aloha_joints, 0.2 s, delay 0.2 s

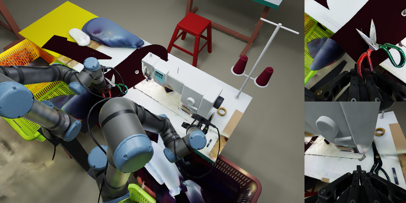R joints -118 -105 -133 -9 119 -27, 445 -440 66, 55 26 -79, 15 -96 -21, 1. L joints -84 -76 -146 -42 94 -30, 326 124 54, 11 8 -99, 59 -81 0, 15. Camera -122 -581 1189, 43 32 -85, 59 -80 0
[-1.466, -1.330, -2.551, -0.738, 1.638, -0.524, 0.17, -2.062, -1.841, -2.320, -0.154, 2.084, -0.474, 0.01]

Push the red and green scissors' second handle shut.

[-1.806, -1.505, -2.415, -0.700, 1.639, -0.545, 0.00, -2.062, -1.841, -2.320, -0.154, 2.084, -0.474, 0.00]
